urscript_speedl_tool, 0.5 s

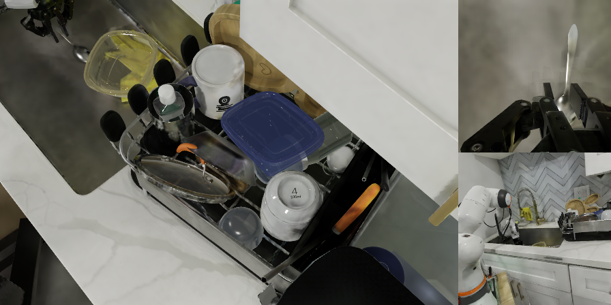R -419 973 828, 4 100 -4, 75 -1 66, 26. Camera 780, 0 89 46, 100 0 0

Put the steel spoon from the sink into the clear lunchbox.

speedl(in_tool([0.002, 0.000, 0.032, 0.00, 0.00, 0.00]), a=5)
rq_move(184)
